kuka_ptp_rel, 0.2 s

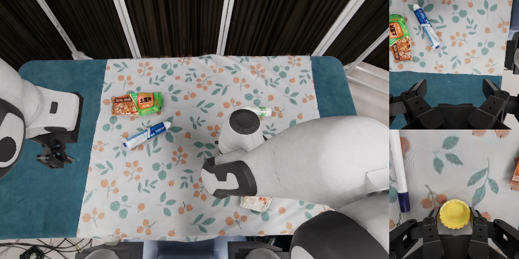R joints 5 9 8 -159 -6 168 65, 366 -151 23, 0 0 -100, -100 0 0, 42. L joints 0 -41 1 -153 1 113 44, 334 253 308, 2 0 -100, -100 -2 -2, 85. Camera 157 -37 853, 35 0 -94, 0 -100 0

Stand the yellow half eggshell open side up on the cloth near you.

R: PTP_REL {A1 -0.21, A2 -0.73, A3 0.35, A4 -0.15, A5 0.53, A6 -0.57, A7 -0.38}
R: GRIP(2.3)
